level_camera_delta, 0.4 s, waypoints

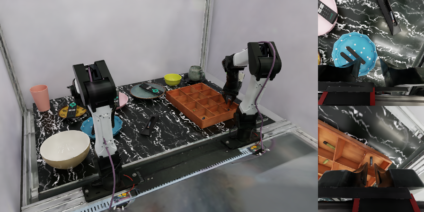R 374 640 1135, 21 92 34, 85 0 -52, 20. L -230 623 922, 49 70 52, 74 -2 -68, 62. Camera 705, 0 51 86, 100 0 0

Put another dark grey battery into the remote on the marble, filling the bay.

R502530504501503499499 L501500500500500500501
